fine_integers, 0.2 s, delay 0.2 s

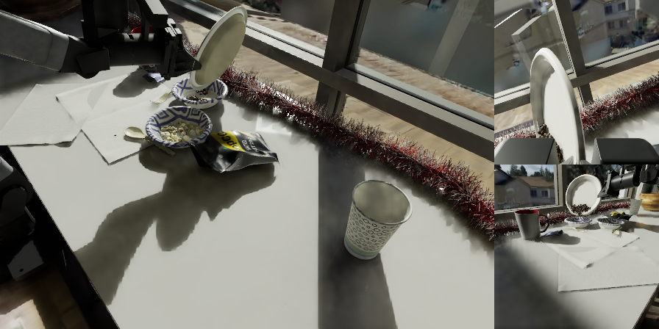R 436 25 153, 97 -18 -16, -22 -94 -24, 5. Camera 58 -543 476, 51 53 -67, 74 -67 3
43558,2531,15326,-23085,5109,-20049,521

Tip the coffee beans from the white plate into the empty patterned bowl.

42442,2437,14860,-23279,4893,-20372,0
